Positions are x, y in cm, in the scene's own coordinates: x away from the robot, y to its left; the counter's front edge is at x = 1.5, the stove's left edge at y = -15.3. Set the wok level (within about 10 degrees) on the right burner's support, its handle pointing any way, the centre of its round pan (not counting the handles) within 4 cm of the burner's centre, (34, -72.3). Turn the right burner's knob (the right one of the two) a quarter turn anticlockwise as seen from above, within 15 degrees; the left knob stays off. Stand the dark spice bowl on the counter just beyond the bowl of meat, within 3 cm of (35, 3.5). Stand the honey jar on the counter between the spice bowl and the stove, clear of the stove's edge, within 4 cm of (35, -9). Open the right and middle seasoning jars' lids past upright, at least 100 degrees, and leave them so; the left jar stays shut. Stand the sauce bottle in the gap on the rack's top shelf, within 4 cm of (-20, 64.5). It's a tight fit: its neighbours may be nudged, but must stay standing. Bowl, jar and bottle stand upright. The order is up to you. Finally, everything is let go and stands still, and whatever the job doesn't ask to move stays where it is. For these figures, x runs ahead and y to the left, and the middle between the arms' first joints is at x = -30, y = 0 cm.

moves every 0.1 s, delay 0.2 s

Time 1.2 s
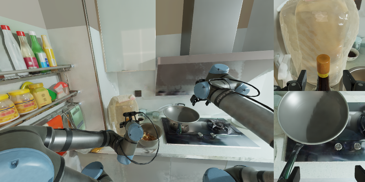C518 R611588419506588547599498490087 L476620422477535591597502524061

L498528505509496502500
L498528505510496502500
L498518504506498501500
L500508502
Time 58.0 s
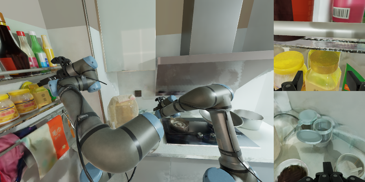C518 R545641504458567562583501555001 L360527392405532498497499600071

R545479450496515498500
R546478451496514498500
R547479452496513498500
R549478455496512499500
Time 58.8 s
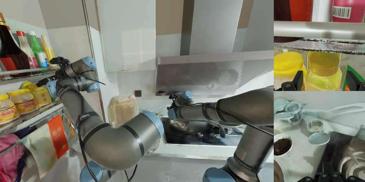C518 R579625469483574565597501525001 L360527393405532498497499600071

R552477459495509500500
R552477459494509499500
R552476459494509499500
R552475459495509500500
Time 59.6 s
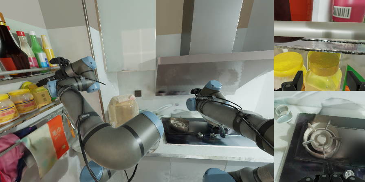C518 R617607440498583556600501502001 L360527393405532498497499600071

R551476460495509499500
R543480466496507500500
R535484472497506500500
R519491485498503500500
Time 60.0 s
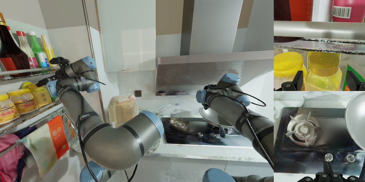C518 R635599425504586551600500492001 L360527393405532498497499600071

R508496494
hold
hold
hold
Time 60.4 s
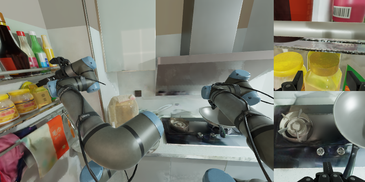C518 R639596422505587550599500489001 L360527393405532498497499600071

hold
L492501500
L484501499
L477502499
L477502499499500501500
L477503500
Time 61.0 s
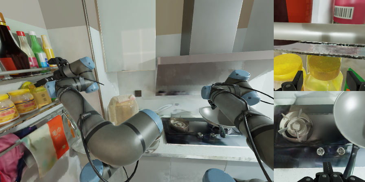C518 R639597422505587550599500489001 L355527392405532498497499600071

L478503499
L486502500
L494501500
hold
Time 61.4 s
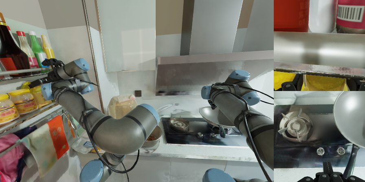C518 R639597422505587549599500489001 L348528392405531497497500600071

hold
hold
L501499500500500500460
L500499500500500500460
L500499500500500500460
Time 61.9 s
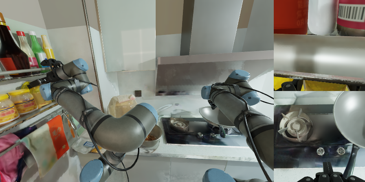C518 R639597422505587549599500489001 L348528392405531497497500600071

L500500500500500500460
L500500500500500500460
L500500500500500500460
hold
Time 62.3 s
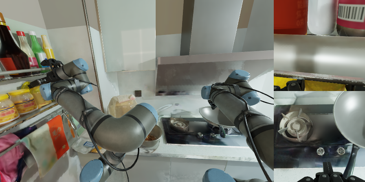C518 R639597422505587549599500489001 L348528392405531497497500600062

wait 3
L506494500501500506490
L512489500501500512490
L516485500502500516490
L516485499502500516490
L515486498502500514490
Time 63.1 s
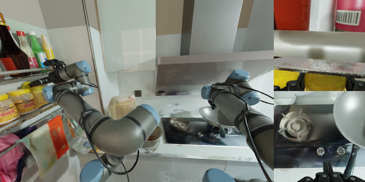C518 R639597422505587549599500489001 L351525392402520498497499600062

L515488498501500513490
L514490498501500508490
L514491499500500505490
L516492498500500498490
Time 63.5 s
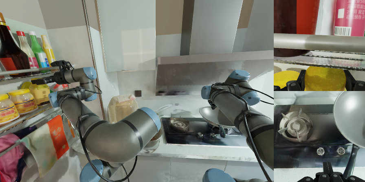C518 R639597422505587549599500489001 L356521392400504498498496600062

L518492498499500494490
L523495497499500488490
L527497497499500485490
L534498495499500485490
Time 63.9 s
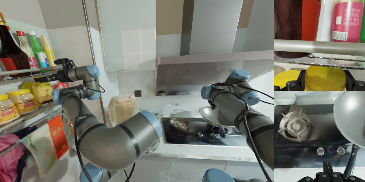C518 R639597422505587549599500489001 L362519392401510498498498600062

L536498495499500487490
L530498497499501492490
L522498499500503496490
L518499500500505499490
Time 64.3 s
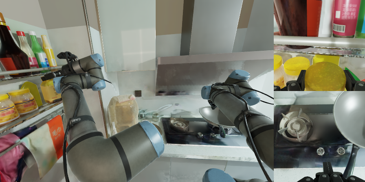C518 R639597422505587549599500489001 L374518390404527498498500600062

L521498500500506499490
L531499504500509498490
L541500508500512497490
L550508522500517498490
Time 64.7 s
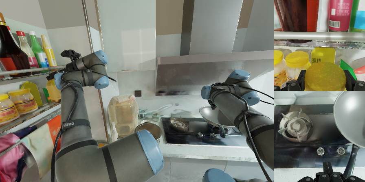C518 R639597422505587549599500489001 L381518391404529504505500600062

L553514533500519499490
L557523539500520500490
L558526538500518500490
L560530533500516500490
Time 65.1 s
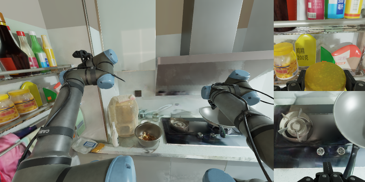C518 R639597422505587549599500489001 L400522401409531526527500596062

L560531531500514500490
L562533527500512500490
L562533525500512500490
L563533523500511500490
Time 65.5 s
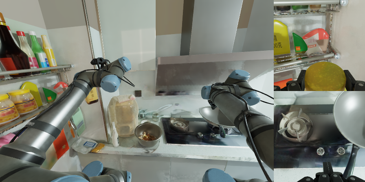C518 R639597422505587549599500489001 L422534413415531542545500589062

L562533523500511501490
L563534524500510501490
L562533523500511501490
L563534523500511500490
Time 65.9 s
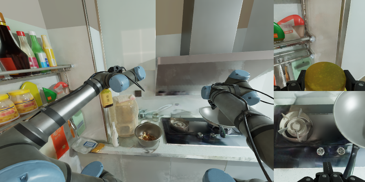C518 R639597422505587549599500489001 L444546421421531554556500583062

L562535523500511500490
L562535524500510500490
L561536525500510500490
L560536527500510500490
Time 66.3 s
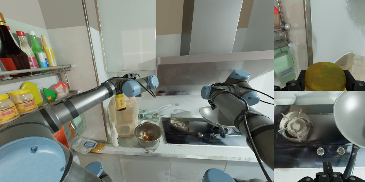C518 R639597422505587549599500489001 L467558430429531564567500574062

L558537528500510500490
L556538530500510501490
L555539532500509500490
L553540534500509501490
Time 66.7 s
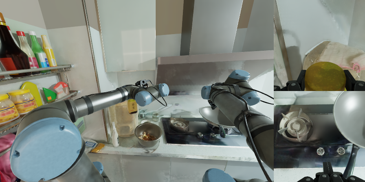C518 R639597422505587549599500489001 L488571440438531572576500565062

L552540535500508500490
L550542537500508501490
L549542539500507500490
L547542540500507500490
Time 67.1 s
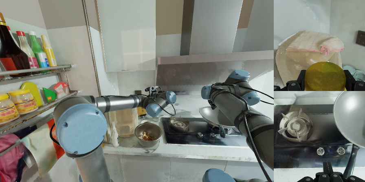C518 R639597422505587549599500489001 L507586453446531578582500557062

L546541541500507500490
L545542541500507500490
L545541542500507501490
L545542541500507500490
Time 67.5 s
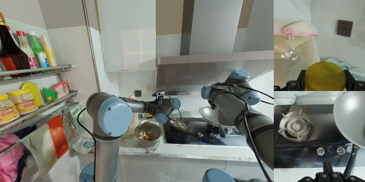C518 R639597422505587549599500489001 L524601467453531583587500549062

L545542542500507500490
L539547537500505500490
L534550533500505501490
L522553523500503501490
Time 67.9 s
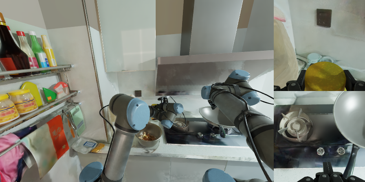C518 R639597422505587549599500489001 L541617482460531586591500542062

L515552517
L506554509
L503554506
L500551503
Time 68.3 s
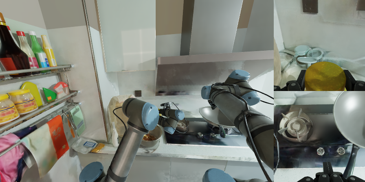C518 R639597422505587549599500489001 L547636489463531588592500539062

L499546502
L499527501
L499512501
hold
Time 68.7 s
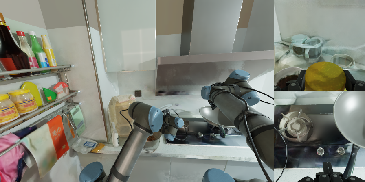C518 R639597422505587549599500489001 L547652490463531588592500539062

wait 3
L500501500
L500502500
L500503500
L500503500
L500503500
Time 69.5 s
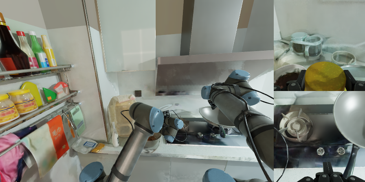C518 R639597422505587549599500489001 L547653490462531587592501539062

L500502500
L500502500
L500502500
L500503500
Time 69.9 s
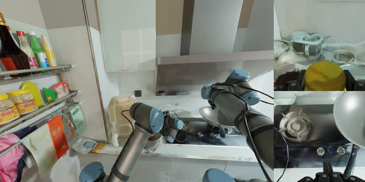C518 R639597422505587549599500489001 L547654490462531587592501539062

L500504500
L500500500
hold
L500499500
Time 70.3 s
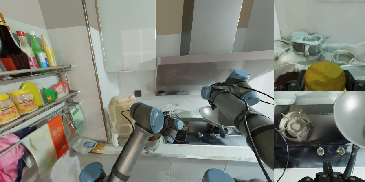C518 R639597422505587549599500489001 L547654490462530588592500540062

hold
hold
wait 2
L500499499500500500525
L500499499501500500525
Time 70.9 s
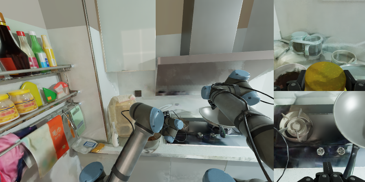C518 R639597422505587549599500489001 L547654490462531587592501539062

L500499499501500500525
L501500500500500500520
L505491491499500500508
L509479482
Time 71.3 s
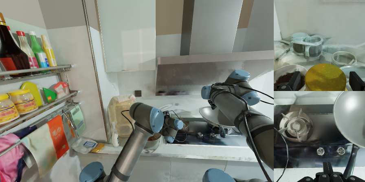C518 R639597422505587549599500489001 L547653490462530588592500540087

L512459473498502498500
L513451471495503498500
L513441469490506496500
L514438469487507495500
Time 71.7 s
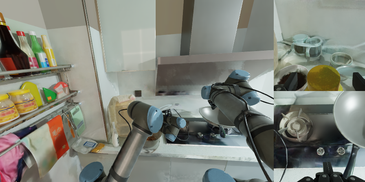C518 R639597422505587549599500489001 L551642482464534587593501538087

L513435469486509494500
L514435469486508495500
L512445474489507496500
L511454478491505496500
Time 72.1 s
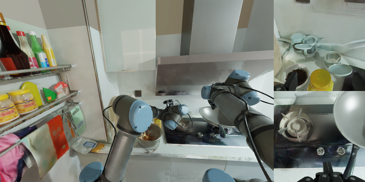C518 R639597422505587549599500489001 L555620471475550583596501529087

L506475489495503497500
L503487495
hold
hold
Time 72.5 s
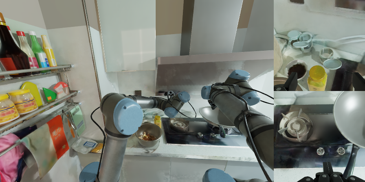C518 R639597422505587549599500489001 L558609465481558579597500524087

hold
hold
hold
hold
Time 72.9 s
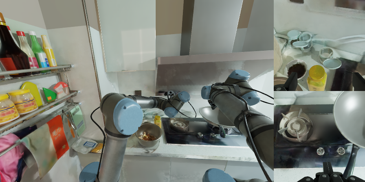C518 R639597422505587549599500489001 L558609466481558579597500524087

hold
hold
hold
hold
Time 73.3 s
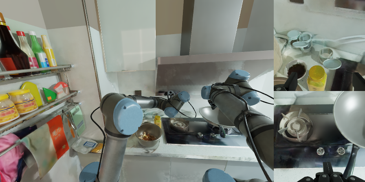C518 R639597422505587549599500489001 L558609466481558579597500524087

hold
hold
hold
hold
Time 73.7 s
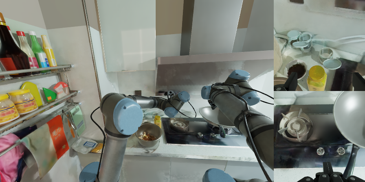C518 R639597422505587549599500489001 L558608466481558579597499524087

done
